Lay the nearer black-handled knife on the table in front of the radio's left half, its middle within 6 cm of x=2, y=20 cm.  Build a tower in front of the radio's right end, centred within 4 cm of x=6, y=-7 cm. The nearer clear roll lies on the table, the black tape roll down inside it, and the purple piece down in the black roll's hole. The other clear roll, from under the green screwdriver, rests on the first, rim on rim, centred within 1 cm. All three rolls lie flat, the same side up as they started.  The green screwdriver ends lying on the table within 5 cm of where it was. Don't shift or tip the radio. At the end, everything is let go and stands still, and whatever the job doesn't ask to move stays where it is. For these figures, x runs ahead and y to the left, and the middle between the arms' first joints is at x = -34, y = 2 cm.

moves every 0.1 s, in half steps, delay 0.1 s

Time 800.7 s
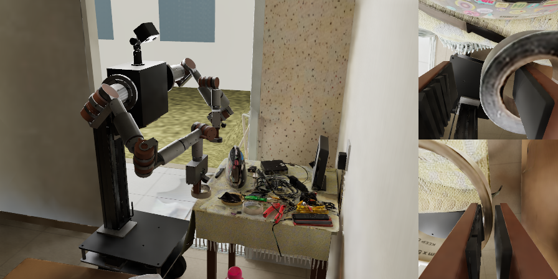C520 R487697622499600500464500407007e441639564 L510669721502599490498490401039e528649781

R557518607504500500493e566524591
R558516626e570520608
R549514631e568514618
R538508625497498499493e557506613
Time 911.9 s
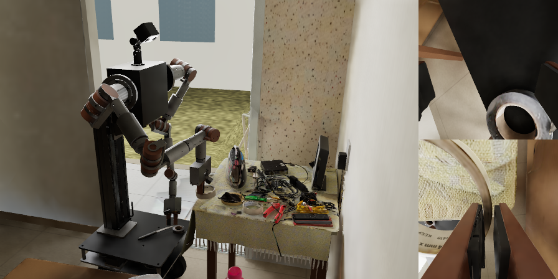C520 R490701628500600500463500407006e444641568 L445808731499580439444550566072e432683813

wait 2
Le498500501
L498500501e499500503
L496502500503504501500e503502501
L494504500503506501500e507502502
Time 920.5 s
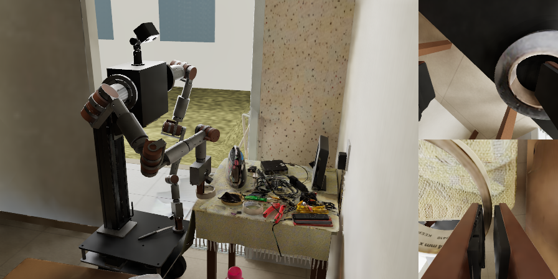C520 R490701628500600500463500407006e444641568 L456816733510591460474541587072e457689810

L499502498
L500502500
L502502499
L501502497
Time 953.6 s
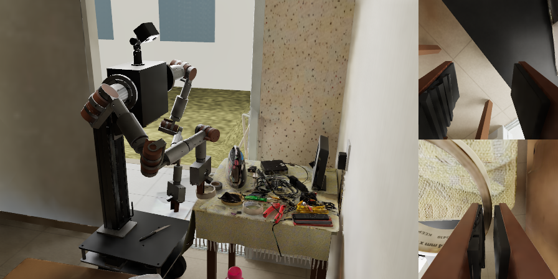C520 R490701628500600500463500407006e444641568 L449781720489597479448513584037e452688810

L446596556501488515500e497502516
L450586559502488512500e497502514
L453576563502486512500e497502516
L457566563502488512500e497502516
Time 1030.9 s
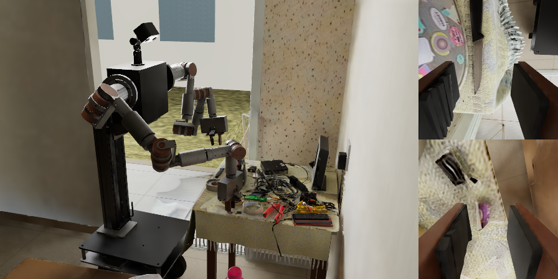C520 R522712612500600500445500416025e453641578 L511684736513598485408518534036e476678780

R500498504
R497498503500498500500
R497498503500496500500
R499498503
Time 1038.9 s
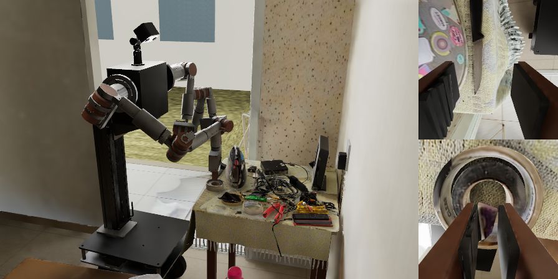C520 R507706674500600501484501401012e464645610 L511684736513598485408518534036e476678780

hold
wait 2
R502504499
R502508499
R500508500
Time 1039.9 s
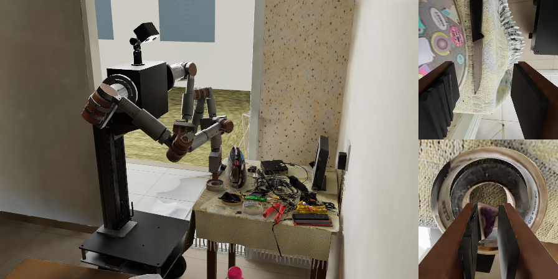C520 R507707674500600501484501401012e464645611 L511684736513598485408518534036e476678780

R500504500
R500504500
R500504500
R500504500
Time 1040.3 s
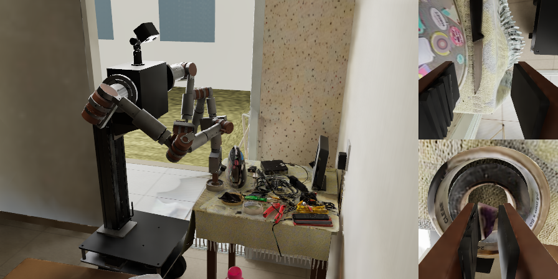C520 R507708674500600501484501401012e464645611 L511684736513598485408518534036e476678780

R500506500
R500506500
R500504500
R500504500
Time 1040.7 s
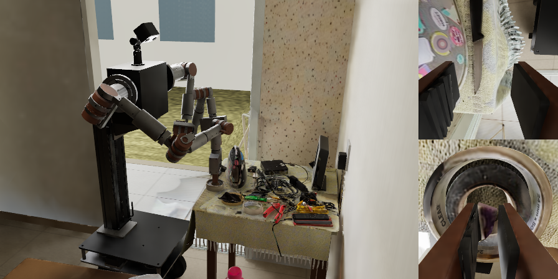C520 R508709674500600501483501401012e464646611 L511684736513598485408518534036e476678780

R500504500
R500504500
R500504500
hold
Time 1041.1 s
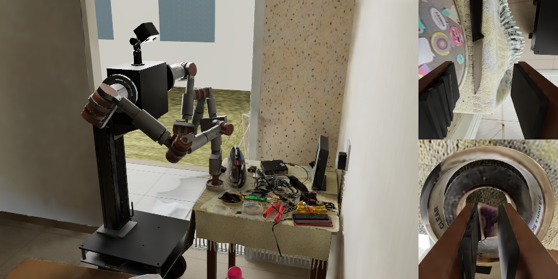C520 R508710674500600501483501401012e464646611 L511684736513598485408518534036e476678780

hold
hold
hold
R500502500500500500518
R500502500500500500518
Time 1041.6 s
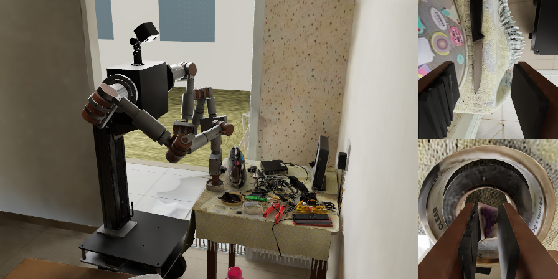C520 R508710674500600501483501401018e464646611 L511684736513598485408518534036e476678780

R498500501500500500505
hold
hold
hold
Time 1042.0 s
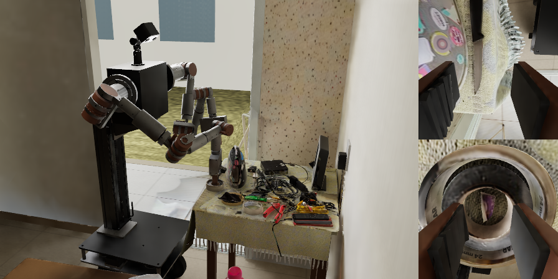C520 R508710674500600500483500401029e464646610 L511684736513598485408518534036e476678780

R499474498
R499450496
R496432484
R493418475
R498452484
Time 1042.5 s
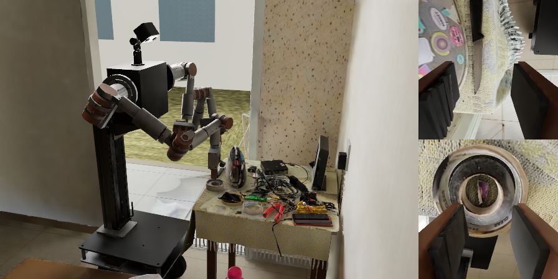C520 R506700672500600500484500401029e465643609 L511684736513598485408518534036e476678780

R503488497
hold
hold
R529506474499504498500e500496487
R599518405501512491500e496486455
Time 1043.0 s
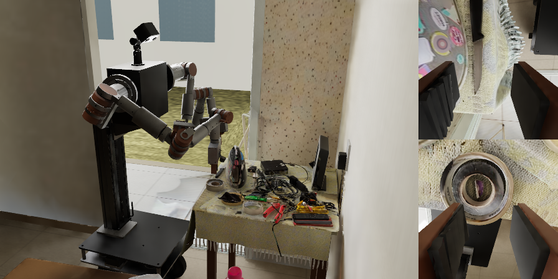C520 R507695670500600500484501401029e466640605 L511684736513598485408518534036e476678780

R662526317499522481500e489476419
R677520248493528475500e483468404
R639506239490526478500e480468413
R578498315491518486500e485478444
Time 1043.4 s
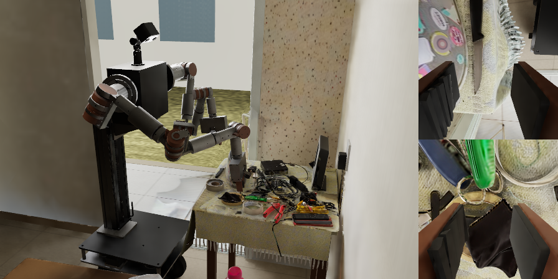C520 R539700628515599496469501405029e464636591 L511684736513598485408518534036e476678780

R525498424496508495500e494490479
R504498488
hold
hold
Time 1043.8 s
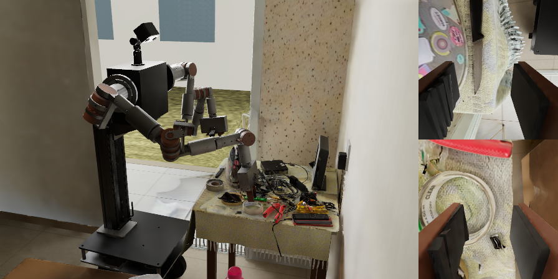C520 R546700611519598493463500407029e462633584 L511684736513598485408518534036e476678780

hold
R497512499500500500516
R496522495500500500516
R496516495
R496516495
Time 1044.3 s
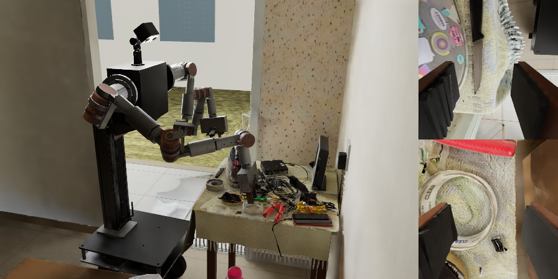C520 R546701611520598493464501407045e461634584 L511684736513598485408518534036e476678780

R495518493
R493518494
R497512497
R497510499
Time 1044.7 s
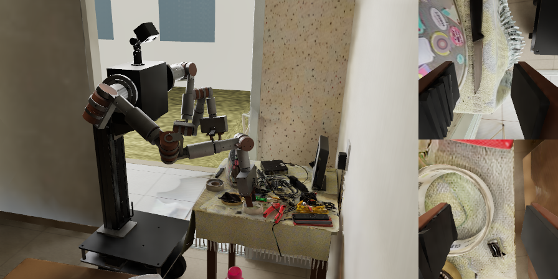C520 R545704610519598493464501407045e460635584 L511684736513598485408518534036e476678780

R497512499
R499514496
R499512496
R497508499
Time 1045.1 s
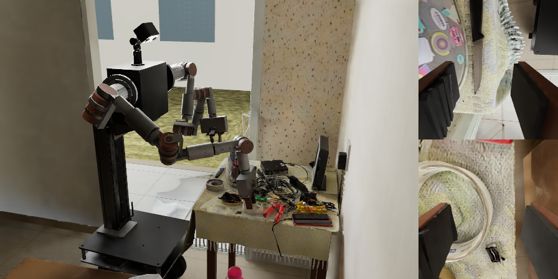C520 R545707610520598494464501407045e460637584 L511684736513598485408518534036e476678780

R497508499
R499510498
R500508500
R500506500
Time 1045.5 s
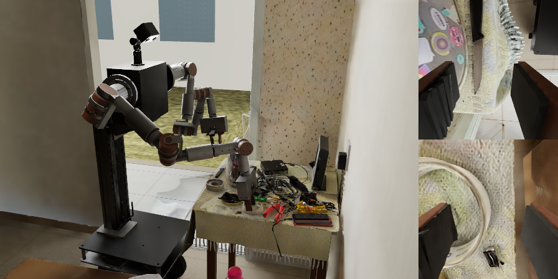C520 R545709609519598493464501407045e459637584 L511684736513598485408518534036e476678780

R500508500
R499508498
R497506499
R498504501
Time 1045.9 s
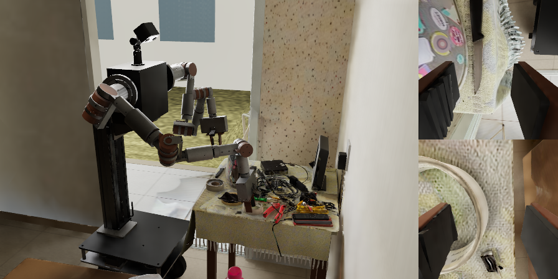C520 R545710609519598493464501407045e459638584 L511684736513598485408518534036e476678780

R500504500
R500504500
R500504500
R500504500
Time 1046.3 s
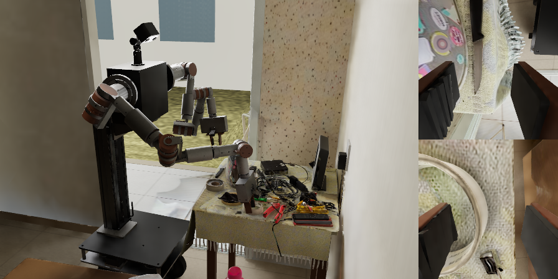C520 R544711609519598493464501407045e459638584 L511684736513598485408518534036e476678780

R500504500
R500506500
R500504500
R500504500
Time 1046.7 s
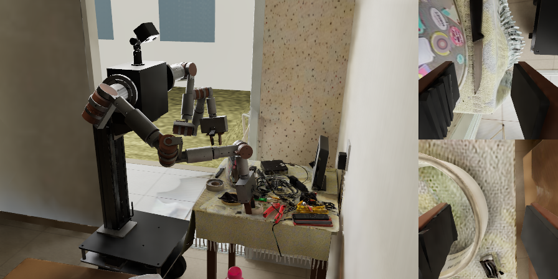C520 R545712609519598493464501407045e459639584 L511684736513598485408518534036e476678780

R500506500
R500506500
hold
hold
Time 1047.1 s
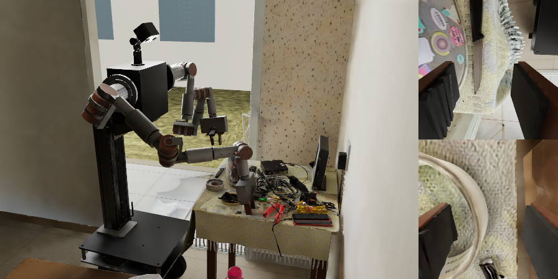C520 R545713609519598493464501407045e459639585 L511684736513598485408518534036e476678780

hold
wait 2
R500500496500500500460
R502500493500500500460
R503500490500500500476
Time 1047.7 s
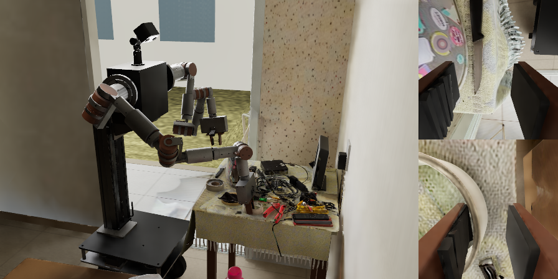C520 R545713609519598493464501407016e459639585 L511684736513598485408518534036e476678780

R503500490500500500491
R503500490500500500492
R503498490500500500492
R500472487500500500492
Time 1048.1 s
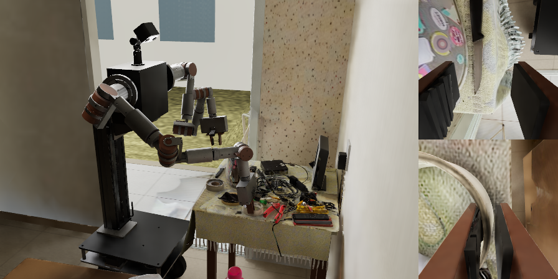C520 R545713607519598494464501407008e459638584 L511684736513598485408518534036e476678780

R497448486
R493436488
R491430493
R471434519
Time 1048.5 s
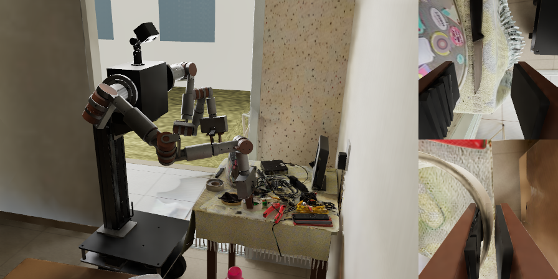C520 R543704604519598493465500406008e458635580 L511684736513598485408518534036e476678780

R451438546
R448442554
R445444553
R446444555
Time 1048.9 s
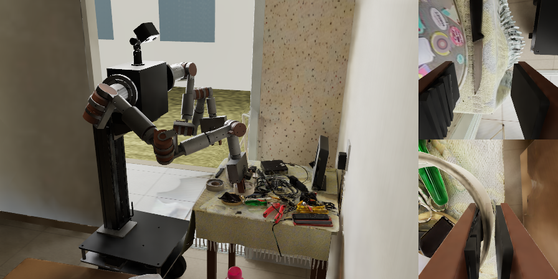C520 R533689614519598493464501407008e457632576 L511684736513598485408518534036e476678780

R446444555
R471468530
R498494507
hold
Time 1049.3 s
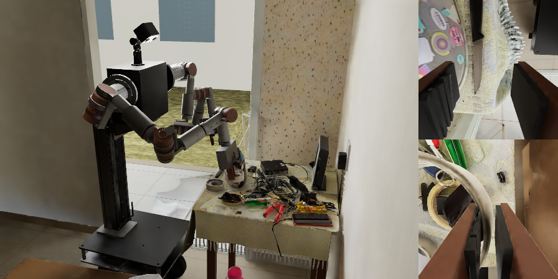C520 R524681623519598494464501407008e458631576 L511684736513598485408518534036e476678780

hold
hold
R490516525498502501492e505510513
R464554586497502503492e514532548
R433586651e518556583
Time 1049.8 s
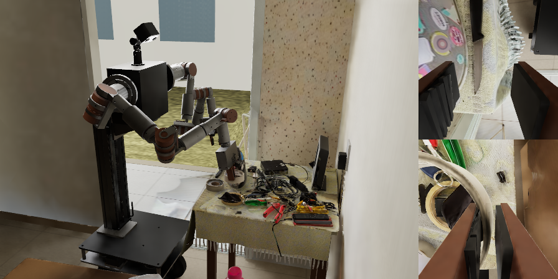C520 R523684626519598492463499407008e458633579 L511684736513598485408518534036e476678780

R412592682e515566601
R409574669502496499492e507558598
R433542613e501536566
R472516545e499514526
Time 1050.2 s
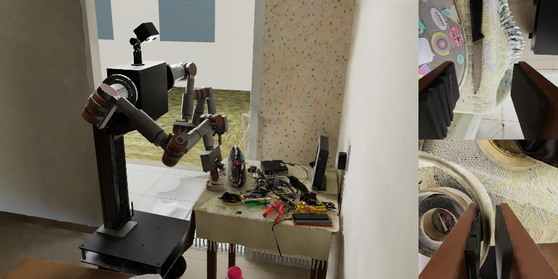C520 R506701661518598492464499407008e461644597 L511684736513598485408518534036e476678780

R496502508
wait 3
R500502500
R501504502
R500504500
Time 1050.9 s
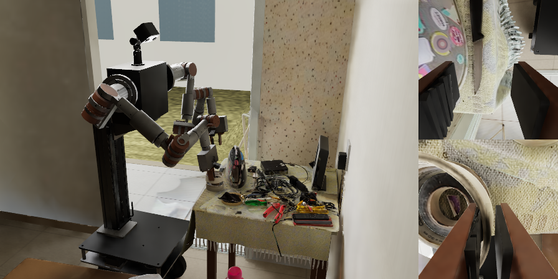C520 R504702664519598492465499406008e461646600 L511684736513598485408518534036e476678780

R500506500
R500506500
R498504501
R500504500
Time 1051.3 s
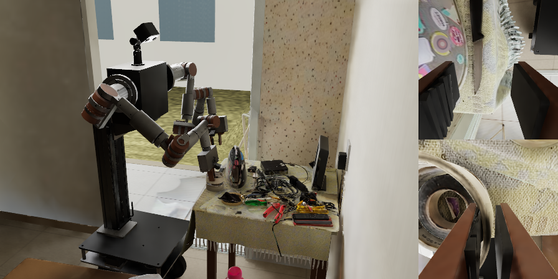C520 R504703664519598492464499407008e461646600 L511684736513598485408518534036e476678780

R500506500
R500506500
R500504500
R500504500
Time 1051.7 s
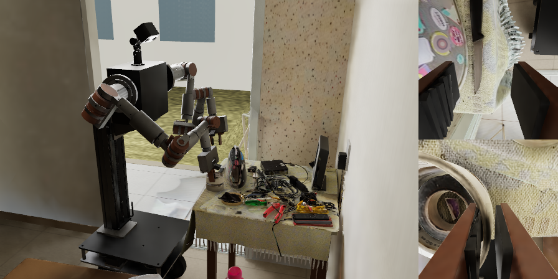C520 R504703664519598492464500407008e461646600 L511684736513598485408518534036e476678780

R500506500
R497506499
R497506499
R500506500
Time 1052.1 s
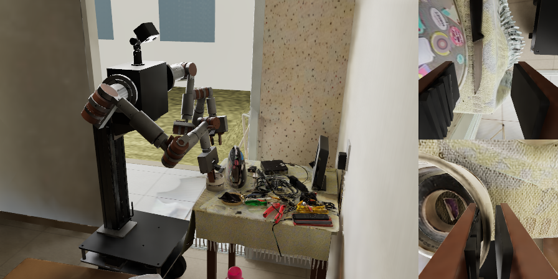C520 R504704664519598492464500407008e460647600 L511684736513598485408518534036e476678780

R500504500
R500504500
R500506500
R500506500
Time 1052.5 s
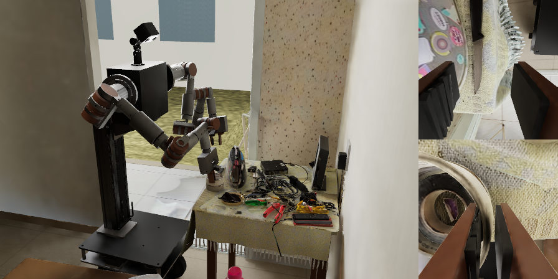C520 R504705664519598492464500407008e460647600 L511684736513598485408518534036e476678780

R500504500
R500504500
R500506500
R500506500
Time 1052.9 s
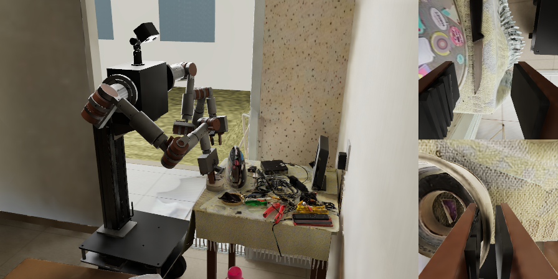C520 R504706664519598492464500407008e460647600 L511684736513598485408518534036e476678780

R500504500
R500500500
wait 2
R498498501
R497496499
hold
R500500500500500500526
R500500500500500500526
R500500500500500500512
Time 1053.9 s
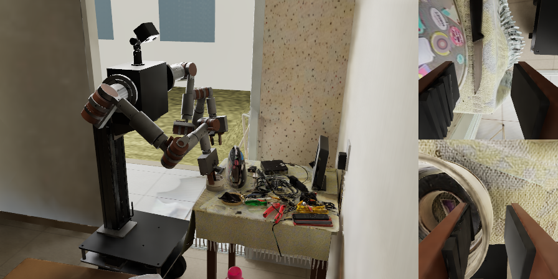C520 R504706664519598492464500407027e460647600 L511684736513598485408518534036e476678780

hold
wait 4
R500482500
R500464500
R496456491507500497500
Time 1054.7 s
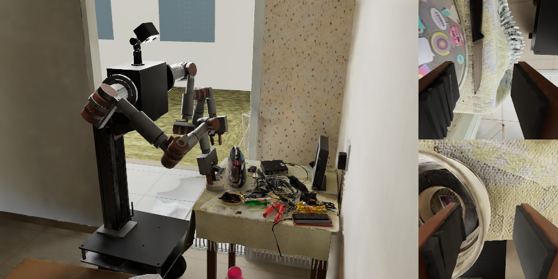C520 R503705664518598492464499407033e460647599 L511684736513598485408518534036e476678780

R490452480515500494500
R483452466522500492500
R478452459528500489500
R475454452528502489500
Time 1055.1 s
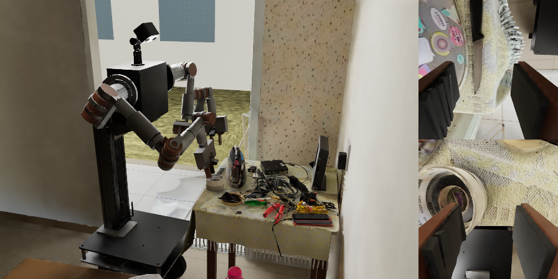C520 R501693659523597506465514407033e456644587 L511684736513598485408518534036e476678780

R475454452528502489500
R487476471515502494500
R498498488
hold
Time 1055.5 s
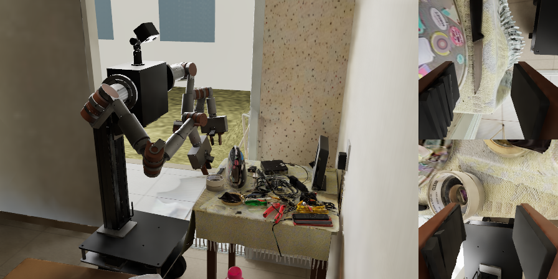C520 R498685652530593521465530411033e446643571 L511684736513598485408518534036e476678780

hold
hold
hold
hold
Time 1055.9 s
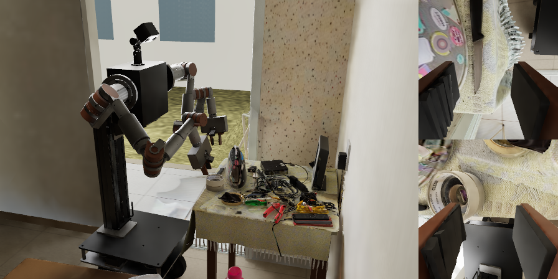C520 R498685652530593521465530411033e446643571 L511684736513598485408518534036e476678780

hold
hold
hold
hold
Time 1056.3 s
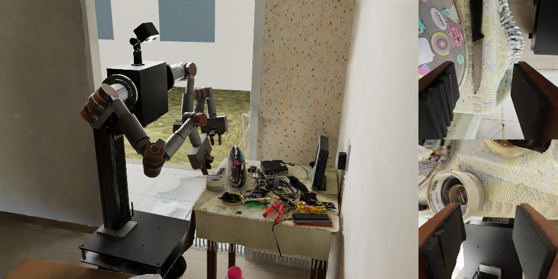C520 R497685652530593521465530411033e446643571 L511684736513598485408518534036e476678780

hold
hold
hold
hold
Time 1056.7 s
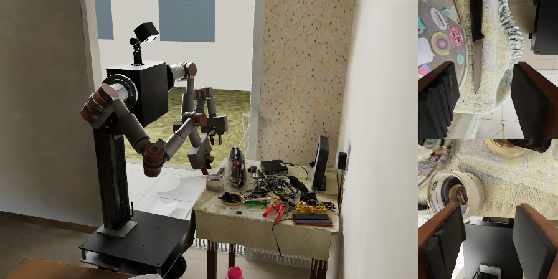C520 R497685652530593521465530411033e446643571 L511684736513598485408518534036e476678780

done
